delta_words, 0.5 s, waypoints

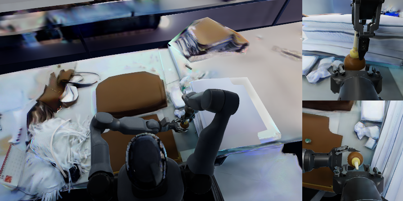R 221 1144 581, 0 100 -1, 93 0 36, 54. L 230 1210 595, 85 46 26, 29 1 -96, 67. Camera 1284, -2 83 56, 100 3 0

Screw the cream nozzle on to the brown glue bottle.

R right 1 up 22 away 2 tipaway 0 open 1 L right 4 up 2 near 6 cw 1 close 41
